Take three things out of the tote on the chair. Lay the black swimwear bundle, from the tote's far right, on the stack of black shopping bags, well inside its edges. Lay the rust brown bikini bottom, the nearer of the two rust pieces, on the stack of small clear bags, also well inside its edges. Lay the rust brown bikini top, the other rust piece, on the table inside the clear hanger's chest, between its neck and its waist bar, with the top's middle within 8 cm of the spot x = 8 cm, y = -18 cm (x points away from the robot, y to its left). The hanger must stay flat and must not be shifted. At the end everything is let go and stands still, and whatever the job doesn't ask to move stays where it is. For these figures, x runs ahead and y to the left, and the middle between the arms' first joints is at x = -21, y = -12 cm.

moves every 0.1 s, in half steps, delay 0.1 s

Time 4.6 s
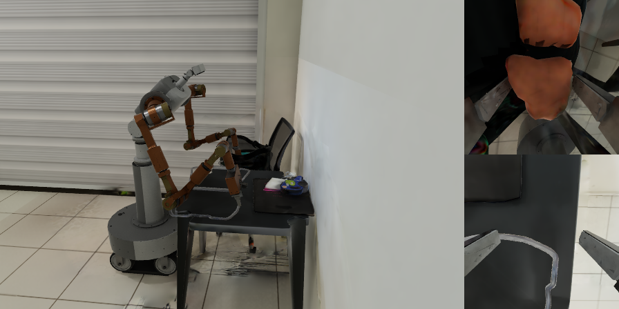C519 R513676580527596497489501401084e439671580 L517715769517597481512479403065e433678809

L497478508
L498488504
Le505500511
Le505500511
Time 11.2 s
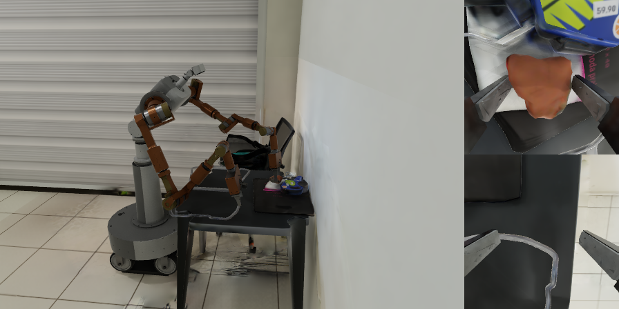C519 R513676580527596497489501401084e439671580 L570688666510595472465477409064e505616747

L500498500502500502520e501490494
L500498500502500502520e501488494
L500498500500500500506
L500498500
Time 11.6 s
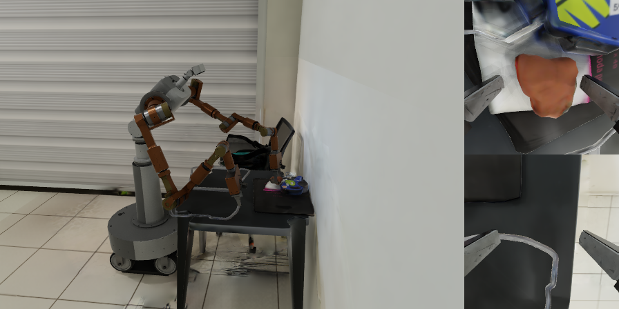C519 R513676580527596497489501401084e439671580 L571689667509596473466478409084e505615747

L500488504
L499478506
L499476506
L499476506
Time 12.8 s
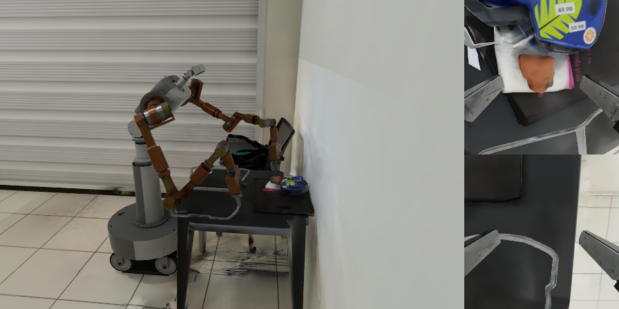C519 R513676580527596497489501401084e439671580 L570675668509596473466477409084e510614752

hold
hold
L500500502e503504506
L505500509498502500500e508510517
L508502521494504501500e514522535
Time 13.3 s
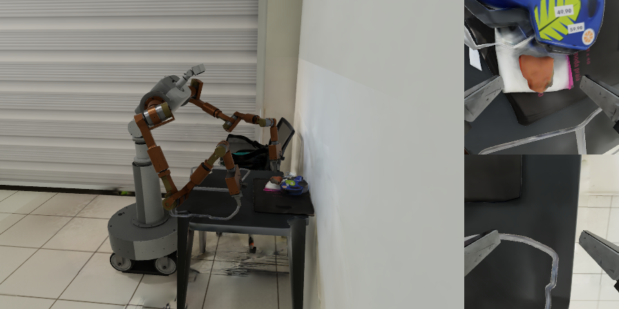C519 R513676580527596497489501401084e439671580 L570675668509596472466477409084e510615754

L514502533492504501500e518532550
L517502544490506499500e521538564
L519500558488508499500e521544580
L518500572488508499500e521546592
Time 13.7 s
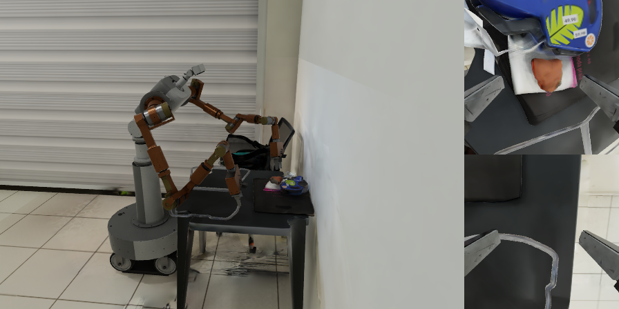C519 R513676580527596497489501401084e439671580 L574674675508593465461471413084e514620765

L516496585487508495500e518548605
L509492596489510493500e511548617
L500490607491512493500e506544624
L491488616491514491500e497542633
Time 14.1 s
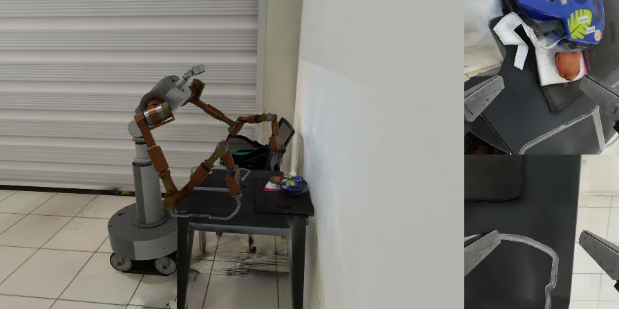C519 R513676580527596497489501401084e439671580 L576672693509589456453465419084e517630788

L482484623493514489500e490538640
L470482626494514487500e482530641
L458480626496518486500e474522640
L446480623500518486500e469512636
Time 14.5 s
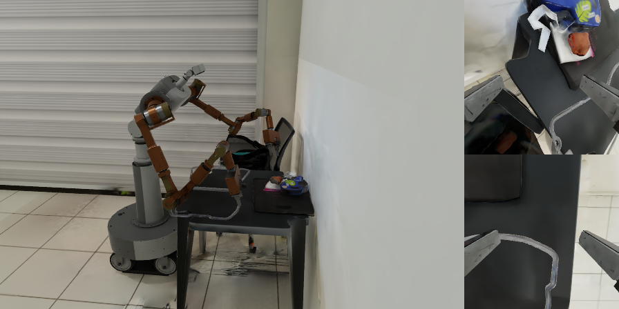C519 R513676580527596497489501401084e439671580 L571667719512586450441465427084e515637817

L437476618502518484500e465502631
L428478611504520485500e462494623
L423480599507520487500e460488611
L424482589507520487500e461484599
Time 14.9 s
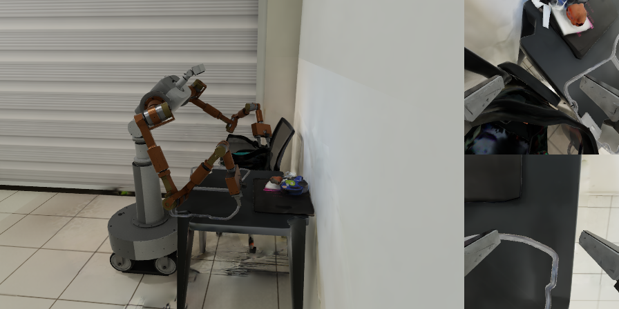C519 R513676580527596497489501401084e439671580 L559662741514585449428473436084e508638841

L428484577507518489500e464480587
L433488564507516491500e470478570
L443490551507514493500e474480555
L458494537506510497500e482484538
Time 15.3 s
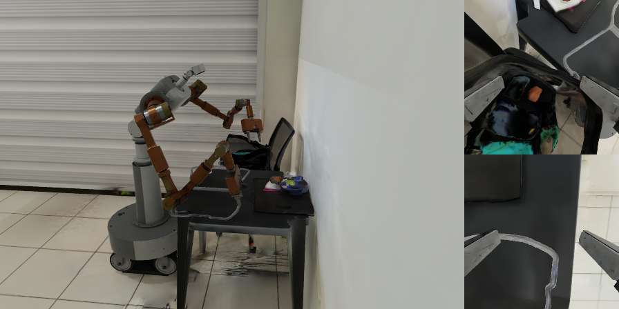C519 R513676580527596497489501401084e439671580 L543657757515586451418483445084e501634860

L476498521504506498500e490490521
L491500507e495496509
hold
hold
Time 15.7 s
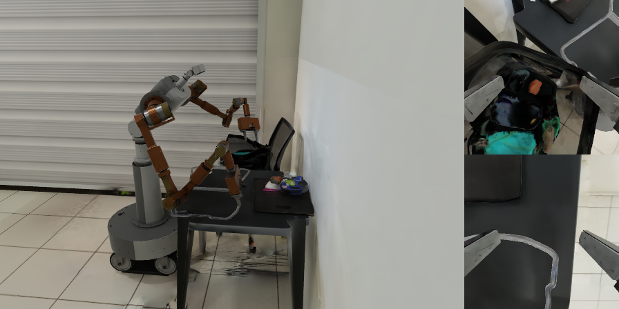C519 R513676580527596497489501401084e439671580 L537656762514587453415486449084e498632865

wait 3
L506512499498500498500e492506503
L524540499497502492500e475518509
L541578505498506482500e455530515
L548610517501508474500e434540522
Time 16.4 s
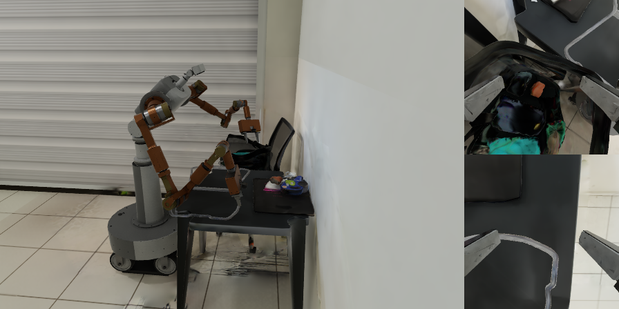C519 R513676580527596497489501401084e439671580 L541662762518585451413490451084e494635867

L540630532507510471500e422540525
L527636545512516468500e419536527
L512626551515518470500e421528527
L497602545513516476500e434518524
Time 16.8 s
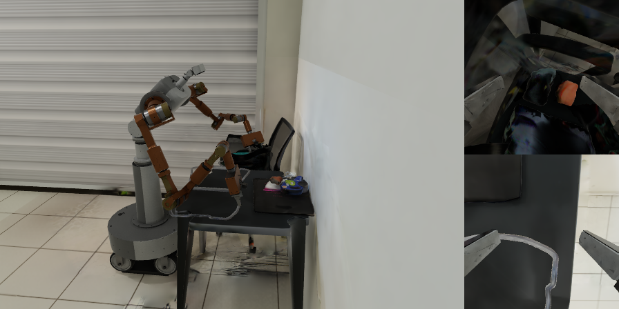C519 R513676580527596497489501401084e439671580 L550688770534582454409515461084e479642872

L491562529509510487500e459508515
L493526513504504496500e485504506
L498504502
hold
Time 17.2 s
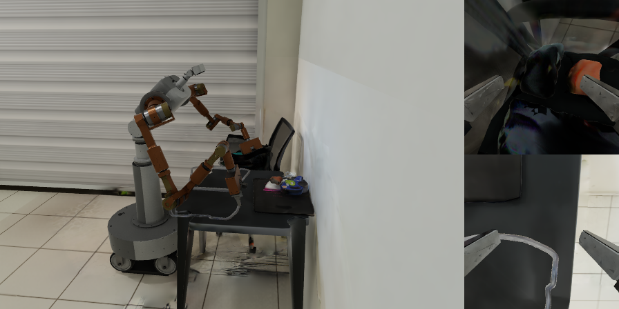C519 R513676580527596497489501401084e439671580 L549700776538582456409525467084e471644875

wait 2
L502510496
L505520491
L507522491
L507522491500498502500
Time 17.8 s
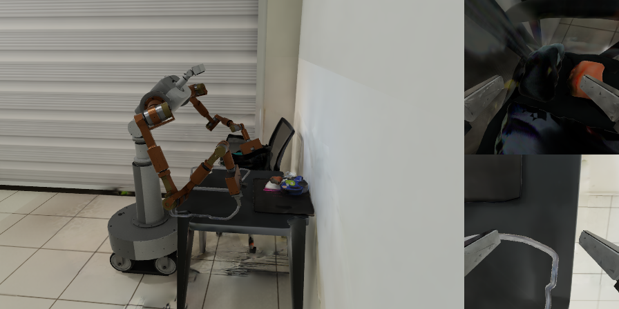C519 R513676580527596497489501401084e439671580 L550702774538581456409525467084e471645874

L507520491
L507520491
L507522493
L509520493
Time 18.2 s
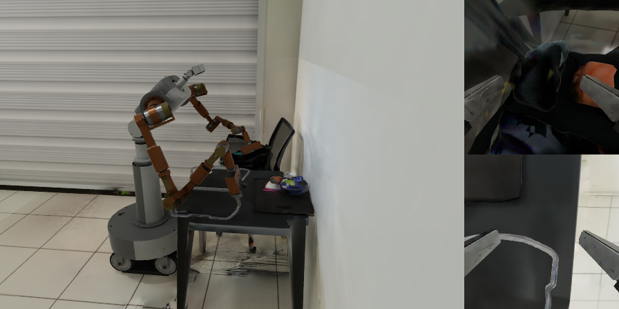C519 R513676580527596497489501401084e439671580 L552707773538582456409524467084e472648871

L509520493
L509520493
L509522495
L509522493
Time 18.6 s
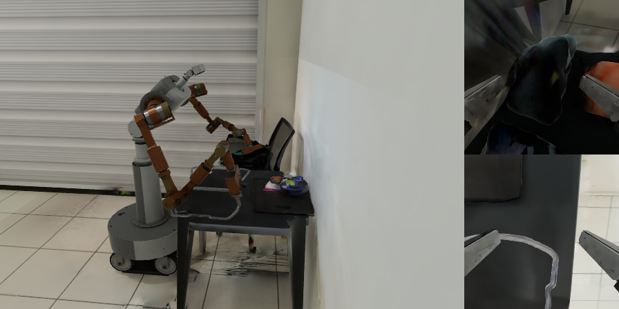C519 R513676580527596497489501401084e439671580 L554712771538582456409524467084e472649869

L507520495
L506516495
L507516495
L507514495
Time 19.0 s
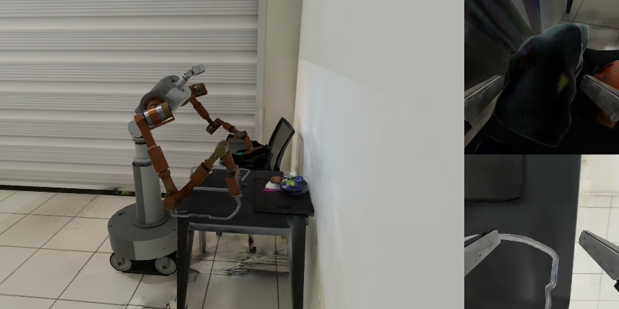C519 R513676580527596497489501401084e439671580 L555715771538582456409524467084e473650867

L504508498500500500494
L500502498500500500494
L500500500500500500488
L500500500500500500488
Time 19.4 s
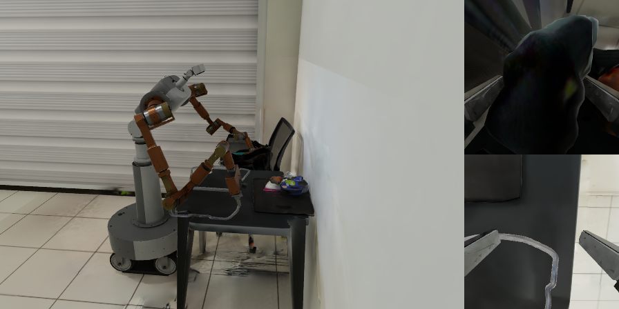C519 R513676580527596497489501401084e439671580 L556717770538582456409524467078e473651865

L500500500500500500488
L500500500500500500494
L500500500500500500494
L496490502500500500494
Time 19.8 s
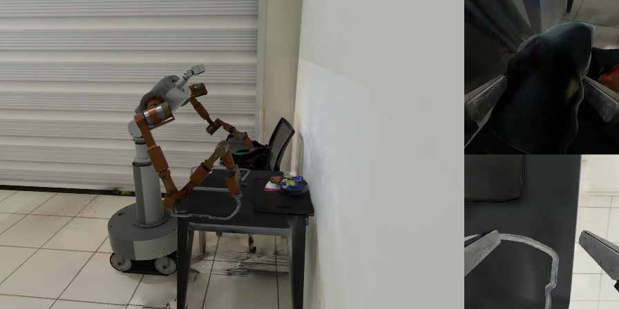C519 R513676580527596497489501401084e439671580 L556717770538582456409524467075e473651866

L493482507500500500504
L491478507
L491478509
L493478507
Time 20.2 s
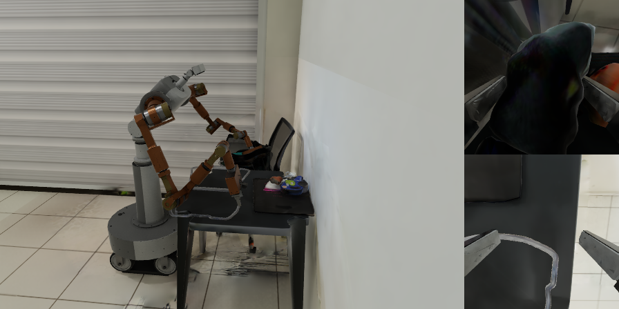C519 R513676580527596497489501401084e439671580 L554714770537581456409524467075e473650867

L491480507
L489482509
L487482510
L485484510
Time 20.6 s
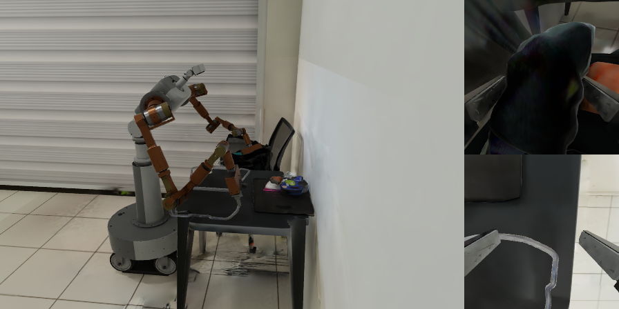C519 R513676580527596497489501401084e439671580 L552710771537581456409524467075e472649869

L483484510
L483486510
L485486510
L483486510
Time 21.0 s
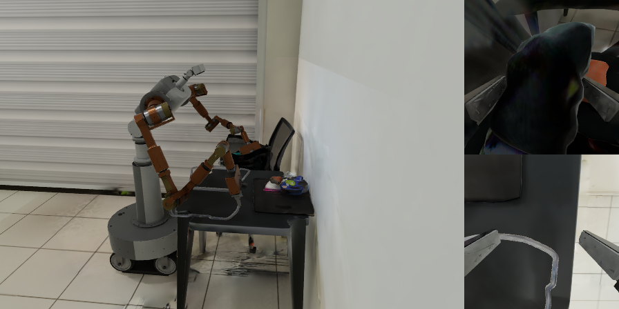C519 R513676580527596497489501401084e439671580 L549706774537581456409524467075e469647873

L483486510
L491492505
hold
hold
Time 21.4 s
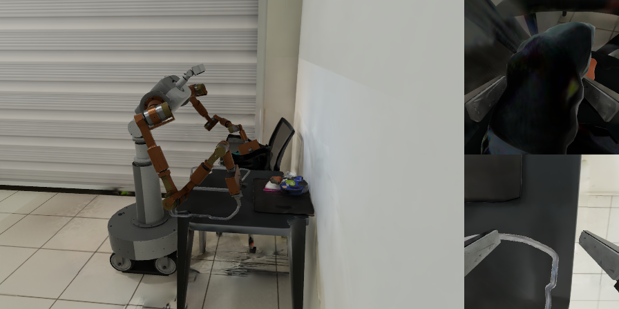C519 R513676580527596497489501401084e439671580 L546704775537582456409524467075e468646875

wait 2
L504492500e506498499
L509468493504504500500e528492495
L517440486510508501500e553484488
L520412484512512501500e573472484
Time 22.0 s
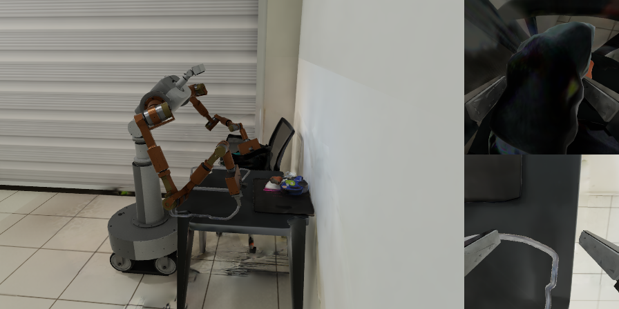C519 R513676580527596497489501401084e439671580 L546700775536583458408524469075e472644875

L517392490516518500500e583460484
L508384501522520499500e589450484
L499380512524520497500e587440484
L493382525526520497500e577436489
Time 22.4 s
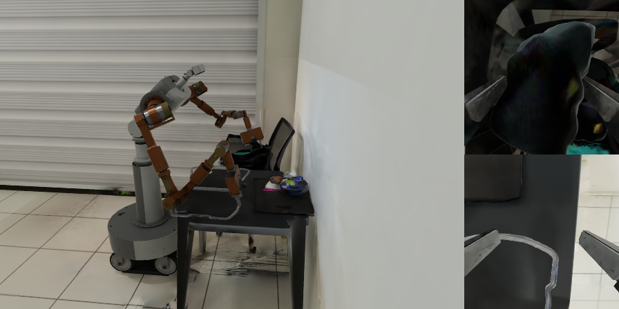C519 R513676580527596497489501401084e439671580 L548677774530589465405527485075e489635871

L488394536528520497500e567436490
L488410538526518495500e554442494
L490432533520512496500e536454496
L494458521512506499500e520472498
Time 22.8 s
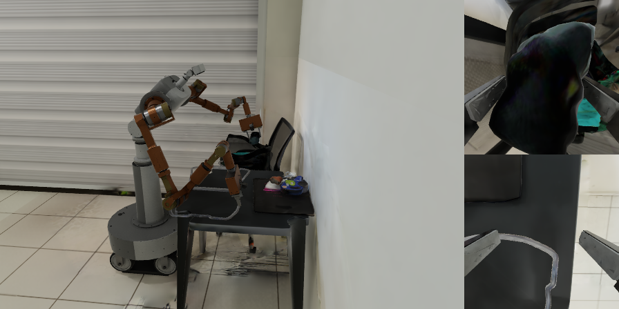C519 R513676580527596497489501401084e439671580 L545657781528594479405529504075e501623870

L499484508e508490499
hold
hold
hold
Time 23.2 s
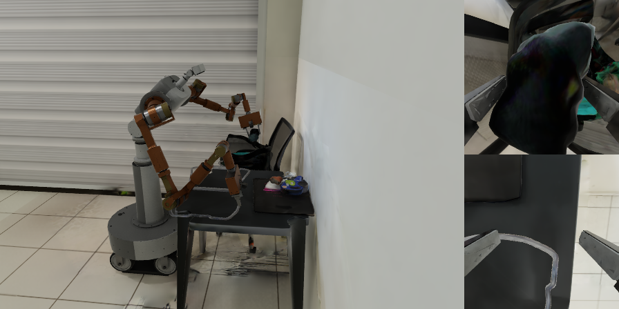C519 R513676580527596497489501401084e439671580 L544653783527595482405529507075e504620869

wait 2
L505500491498500500500e502504496
L519504470494498499500e508512481
L536510442488494499500e518522460
L550512412480492502500e525532439
L561514384476490503500e531538418
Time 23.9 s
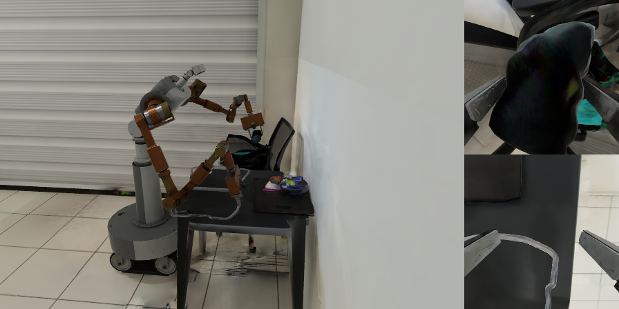C519 R513676580527596497489501401084e439671580 L550655775528593477404529502075e506623863

L569518361476488501500e534542395
L570520341474488501500e532542378
L564520322472490503500e528540362
L556520308474490505500e521536349
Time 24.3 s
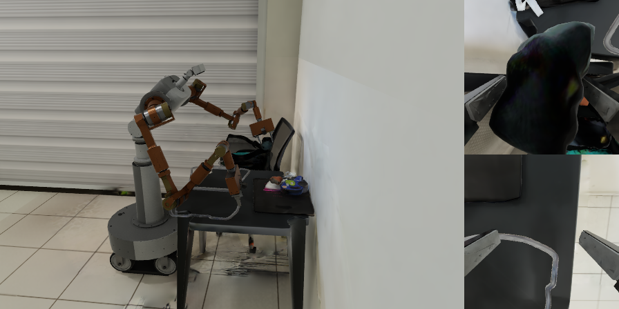C519 R513676580527596497489501401084e439671580 L564658749530588464405528490075e512631844

L545522298476488505500e512528338
L528522289476490503500e499520333
L510520287480494502500e487512332
L490518290484496502500e477502332
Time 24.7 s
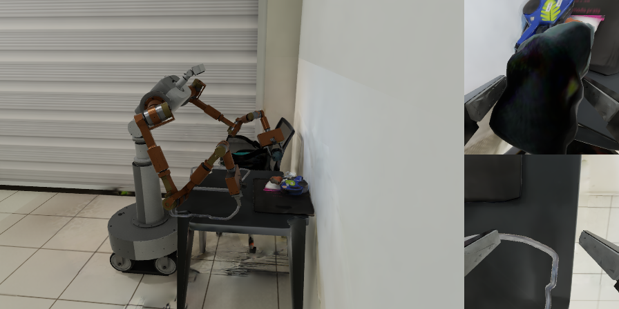C519 R513676580527596497489501401084e439671580 L575664700532581450406522475075e514638806

L472514294484498500500e465494339
L454510306488500499500e454486348
L439506320490502499500e448480361
L433502339492502497500e445476375
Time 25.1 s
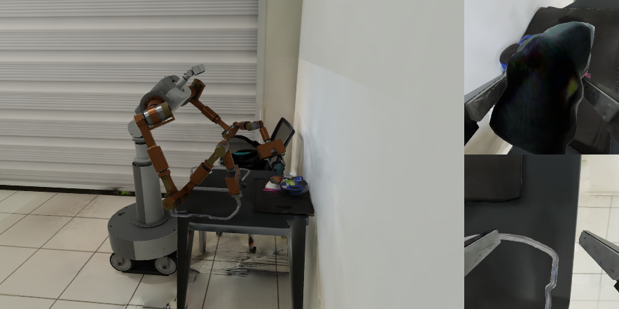C519 R513676580527596497489501401084e439671580 L569668658533575442406519471075e507636772

L430498361493504495500e445474394
L432498383496506496500e448476413
L439496408496504498500e456478431
L454496435498502498500e466484454
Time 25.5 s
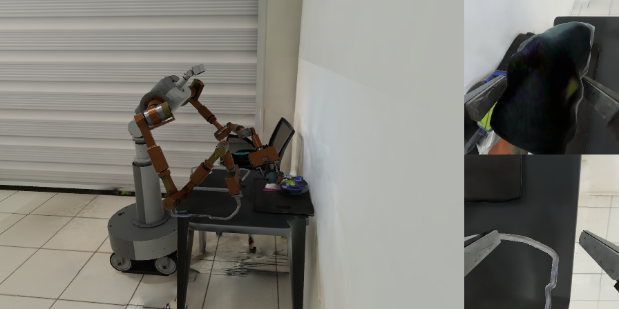C519 R513676580527596497489501401084e439671580 L555668630533572438406520473075e496631751

L472498463498502498500e479490472
L488496485e493498491
L498500496
hold
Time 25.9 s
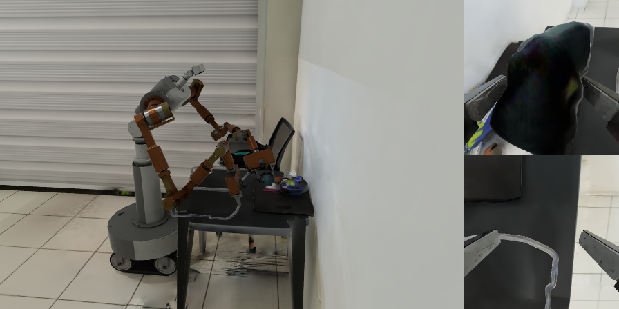C519 R513676580527596497489501401084e439671580 L550668623533570437406521474075e492629745

hold
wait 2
L502510498
L506520495
L507522495
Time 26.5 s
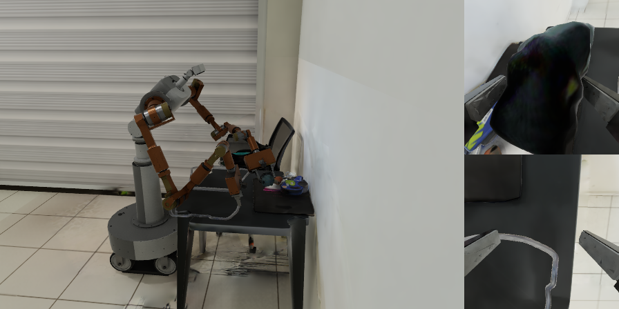C519 R513676580527596497489501401084e439671580 L550668622533570437406521474075e492629745

L507522493e514482498
L507522493e516480500
L512522497
L507522495
